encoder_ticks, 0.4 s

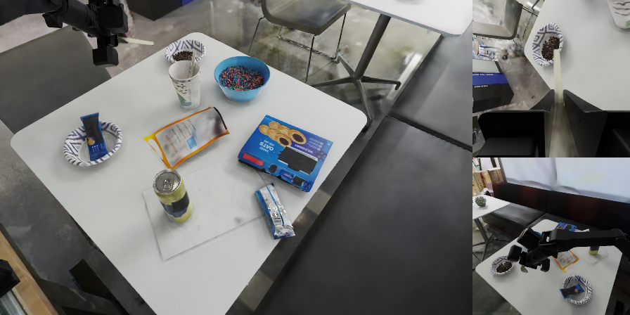R joints 28 133 126 -40 9 78, 552 266 177, 66 17 -73, -57 -53 -63, 9. Camera 234 -407 566, 44 37 -82, 64 -77 0
2369,3566,3481,1587,2152,2941,9

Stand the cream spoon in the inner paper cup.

2299,3520,3514,1552,2097,3381,0
